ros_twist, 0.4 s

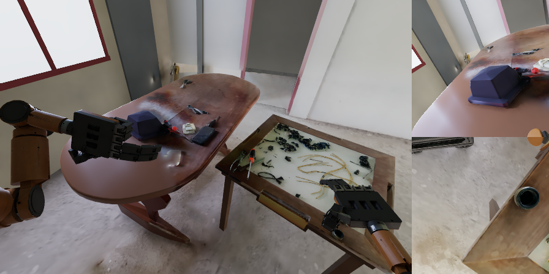R 465 -496 91, 0 0 -100, -69 72 0, 150, tips -94 -46 167, -183 -206 116, -160 -230 112, -37 -90 42, -19 -109 35. L 630 314 305, 85 0 -53, 16 -95 27, 151, tips -94 46 167, -184 208 115, -160 232 110, -37 91 42, -19 109 35. Base. Camera 91 -2 740, 80 0 -60, 2 -100 1

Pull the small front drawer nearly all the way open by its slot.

right_twist: {linear: {x: 0.000, y: 0.000, z: 0.000}, angular: {x: 0.00, y: 0.00, z: 0.00}}
right_gripper: {position: 0.150}
right_thumb: {thumb_x: 0.000, thumb_y: 0.000, thumb_z: 0.000}
right_index: {index_x: 0.000, index_y: 0.000, index_z: 0.000}
right_middle: {middle_x: 0.000, middle_y: 0.000, middle_z: 0.000}
right_ring: {ring_x: 0.000, ring_y: 0.000, ring_z: 0.000}
right_little: {little_x: 0.000, little_y: 0.000, little_z: 0.000}
left_twist: {linear: {x: 0.000, y: 0.000, z: 0.000}, angular: {x: 0.00, y: 0.00, z: 0.00}}
left_gripper: {position: 0.151}
left_thumb: {thumb_x: 0.000, thumb_y: 0.000, thumb_z: 0.000}
left_index: {index_x: 0.000, index_y: 0.000, index_z: 0.000}
left_middle: {middle_x: 0.000, middle_y: 0.000, middle_z: 0.000}
left_ring: {ring_x: 0.000, ring_y: 0.000, ring_z: 0.000}
left_little: {little_x: 0.000, little_y: 0.000, little_z: 0.000}
cmd_vel: {linear: {x: 0.049, y: -0.008}, angular: {z: 0.084}}
